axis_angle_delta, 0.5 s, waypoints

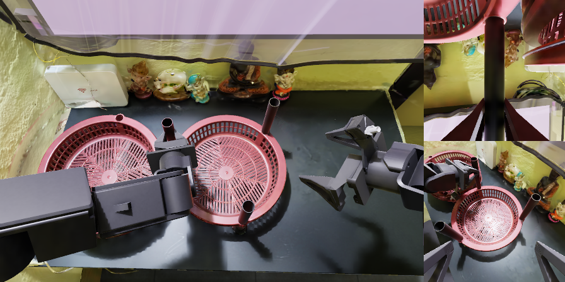R 465 -329 321, 46 64 -61, 81 -58 0, 99. L 577 -37 192, 91 19 -38, -20 98 0, 21. Camera 266 -146 793, 44 2 -90, 1 -100 -1

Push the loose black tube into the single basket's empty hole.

right position: 0.0 0.0 0.0; rotation: -0.70 0.18 0.70 0.1
left position: -0.1 0.1 -0.5; rotation: -0.36 0.92 0.17 1.7; gripper: 0.0
